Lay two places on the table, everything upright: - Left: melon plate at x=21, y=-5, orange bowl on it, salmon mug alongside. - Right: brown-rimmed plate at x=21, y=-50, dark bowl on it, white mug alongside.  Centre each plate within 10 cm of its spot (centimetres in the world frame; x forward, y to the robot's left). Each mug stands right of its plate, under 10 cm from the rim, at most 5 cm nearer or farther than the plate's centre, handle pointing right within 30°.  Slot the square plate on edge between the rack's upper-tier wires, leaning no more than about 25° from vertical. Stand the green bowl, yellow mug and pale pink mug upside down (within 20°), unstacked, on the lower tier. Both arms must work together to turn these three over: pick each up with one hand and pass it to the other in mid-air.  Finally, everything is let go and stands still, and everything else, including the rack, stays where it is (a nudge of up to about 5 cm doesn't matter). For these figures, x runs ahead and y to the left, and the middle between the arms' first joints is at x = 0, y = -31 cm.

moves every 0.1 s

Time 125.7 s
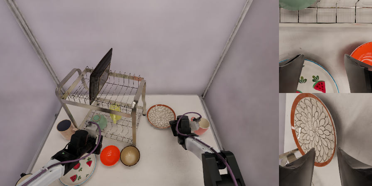C546 R554700371511563577535570437037 L436697340517566574597502476070

L490518519500502498500
L495505514503503501500
L498495512506504502500
L501487512508504503500
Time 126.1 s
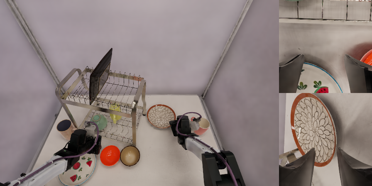C546 R554700371511563577535570437037 L433705341519570569597496477070

L501484513509504503500
L500485512508503504500
L499485512508503504500
L499486511508503504500
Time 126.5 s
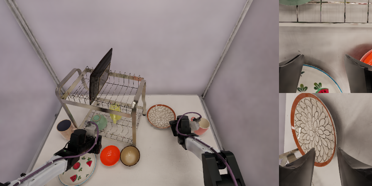C546 R554700371511563577535570437037 L434705342520569570597496476070

L499488509507502503500
L499489507505501502500
L499491505503500501500
L499493503
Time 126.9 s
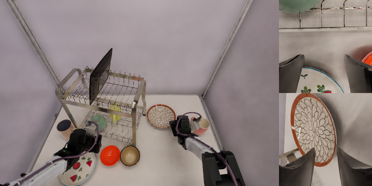C546 R554700371511563577535570437037 L433703344520566572596500473070

L500495503
L501496502
L501497502
hold
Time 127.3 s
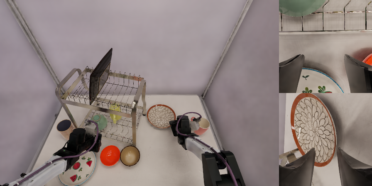C546 R554700371511563577535570437037 L433701345520565573596501473070

hold
L500502498
L500503498
L500502498
L500503498
L500502498
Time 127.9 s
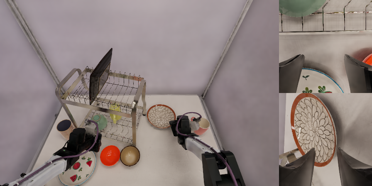C546 R554700371511563577535570437037 L433701345520565573596501473070

L500502498
hold
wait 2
L502506505
L504512511
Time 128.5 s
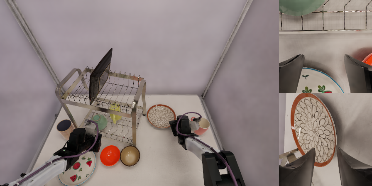C546 R554700371511563577535570437037 L433702345520566573596501473070

L503513516
L503510520
L502500523504501499500
L501494525505501498500
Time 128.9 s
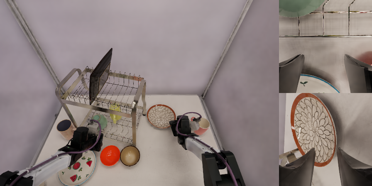C546 R554700371511563577535570437037 L433707348518568571597500474070

L500494525505501498500
L500496523504503499500
L501498521503504499500
L501499520503504500500
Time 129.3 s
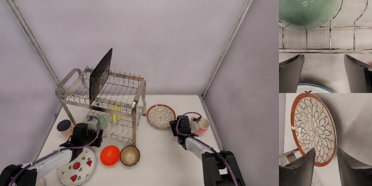C546 R554700371511563577535570437037 L432706353519568571597500475070

L501499519503504500500
L501496521504503500500
L500493522505503499500
L500490525506502499500
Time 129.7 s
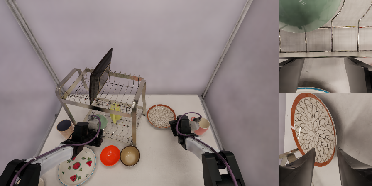C546 R554700371511563577535570437037 L432709353520571568596499473070

L501488527508502499500
L501486529509502499500
L501485528510502499500
L502484527510502499500
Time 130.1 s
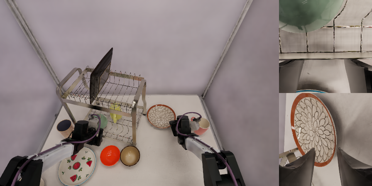C546 R554700371511563577535570437037 L432710354520573566596498473070

L502484525511502499500
L502483524511502499500
L502483524511501499500
L503484524511501499500
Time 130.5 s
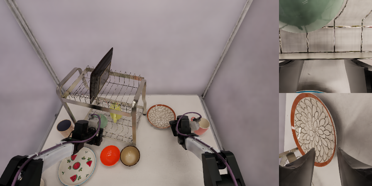C546 R554700371511563577535570437037 L431710355520573566596498472070

L503484523511501499500
L503484522511501498500
L503484521511501498500
L503484520510501498500
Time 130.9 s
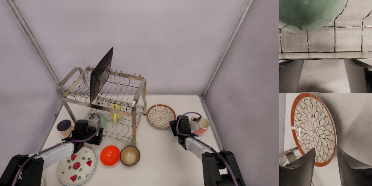C546 R554700371511563577535570437037 L431710356520572566596499472070

L503484519510501498500
L503485517509500498500
L504485516509500498500
L504486515508500498500
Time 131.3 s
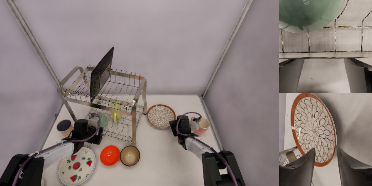C546 R554700371511563577535570437037 L431709358521571568596500471070

L503487513507500498500
L503488511506500498500
L503490509505499498500
L502492506503499498500
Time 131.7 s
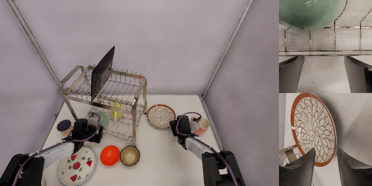C546 R554700371511563577535570437037 L431707360521567571595501470070

L502494504
L501496502
hold
hold
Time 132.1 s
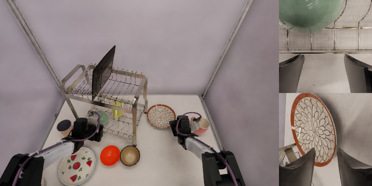C546 R554700372511563577535570437037 L432706361522566572596501471070

L500501497
L500502497
L500502497
L500502497
